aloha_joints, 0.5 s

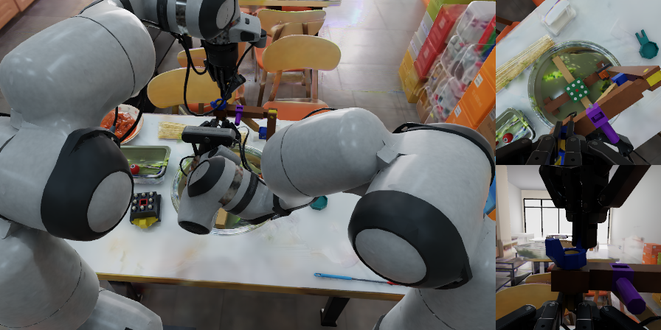R joints 26 11 28 -129 -119 109 141, 545 125 336, 100 -4 -1, -4 -100 1, 15. L joints -15 1 -3 -99 2 103 23, 561 111 404, 7 0 -100, -66 -75 -4, 9. Camera -120 -2 952, 63 5 -78, 8 -100 0
[-0.256, 0.013, -0.050, -1.728, 0.029, 1.802, 0.409, 0.11, 0.457, 0.186, 0.486, -2.257, -2.076, 1.911, 2.460, 0.17]

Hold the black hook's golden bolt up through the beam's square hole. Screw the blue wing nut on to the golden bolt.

[-0.238, 0.005, -0.039, -1.727, 0.036, 1.720, 0.837, 0.00, 0.449, 0.201, 0.475, -2.235, -2.077, 1.910, 2.461, 0.01]
